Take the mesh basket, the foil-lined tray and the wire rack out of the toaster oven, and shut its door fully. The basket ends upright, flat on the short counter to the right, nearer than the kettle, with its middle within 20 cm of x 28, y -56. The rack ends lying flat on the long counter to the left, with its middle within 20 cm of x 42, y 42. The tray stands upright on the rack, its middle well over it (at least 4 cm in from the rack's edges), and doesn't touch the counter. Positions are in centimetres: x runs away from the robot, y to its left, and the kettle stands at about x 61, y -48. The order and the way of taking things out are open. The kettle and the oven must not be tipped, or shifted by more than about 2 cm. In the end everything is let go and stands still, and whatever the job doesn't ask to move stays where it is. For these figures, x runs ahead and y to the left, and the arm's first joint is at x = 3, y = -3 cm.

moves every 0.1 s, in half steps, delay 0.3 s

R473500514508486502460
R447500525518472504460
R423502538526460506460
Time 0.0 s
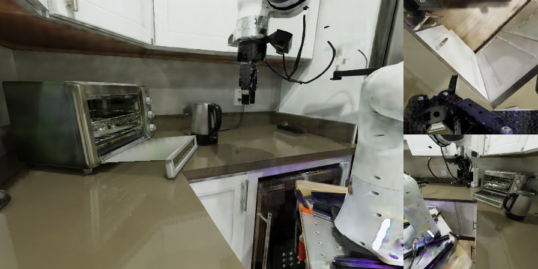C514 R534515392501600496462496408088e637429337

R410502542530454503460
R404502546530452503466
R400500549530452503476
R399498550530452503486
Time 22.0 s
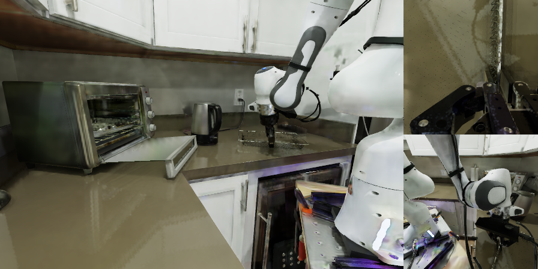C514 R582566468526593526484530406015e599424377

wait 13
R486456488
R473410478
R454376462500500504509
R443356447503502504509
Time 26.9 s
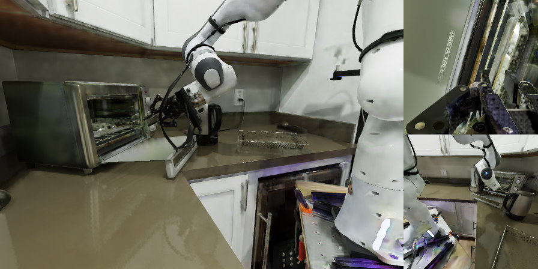C514 R449532428412547501454413482024e573429375

R430534532483526525500
R449528526492514516500
R464516523498506508500
R474506521501502507500
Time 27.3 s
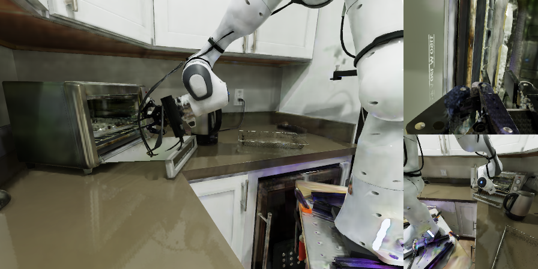C514 R439536431407534513466406501024e567434381

R477502515
R479506512
R482510509
R488510505
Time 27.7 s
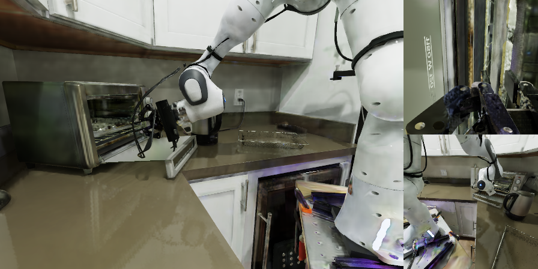C514 R436538433406531515469405505024e564436384

R494508504
R497502501
hold
R501494498
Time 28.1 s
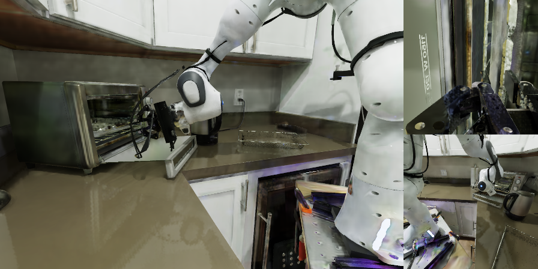C514 R434539434406529516471404505024e563438385

R503494499
R504496497
R504498497
R504498497
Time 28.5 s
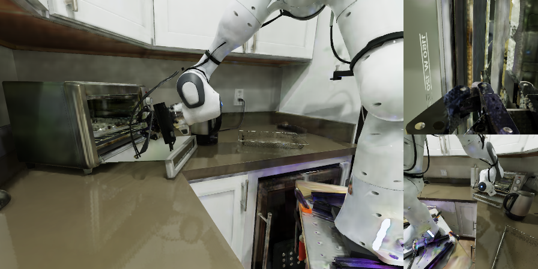C514 R433539434406529516472404505024e563438386

R504498497
R505498498
R505498498
R505498498
R505498498
R505498498
R505498498
R504498497
R504498497
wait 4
